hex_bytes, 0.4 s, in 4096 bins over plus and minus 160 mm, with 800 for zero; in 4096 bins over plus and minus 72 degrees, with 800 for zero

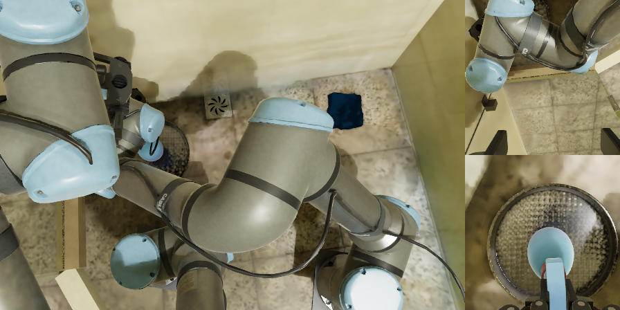R -358 970 305, 0 100 0, 61 0 -79, 16. L -309 501 186, -43 90 -2, 3 0 -100, 87. Camera 1171, -7 97 24, 100 7 0

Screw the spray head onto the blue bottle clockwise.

7FE80881F800800800FF0800800800800800800000
